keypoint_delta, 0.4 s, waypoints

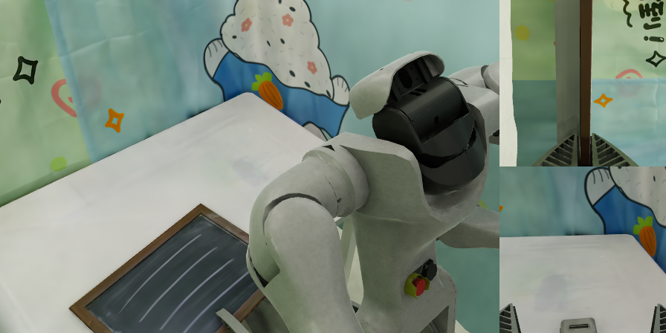R 155 850 927, -55 35 76, 81 0 59, 118. L -54 958 587, -59 0 81, 0 -100 0, 9. Camera 961, 0 67 74, 100 0 0

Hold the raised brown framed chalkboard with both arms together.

R500500500496500497504500502 L493454510501509501497490499
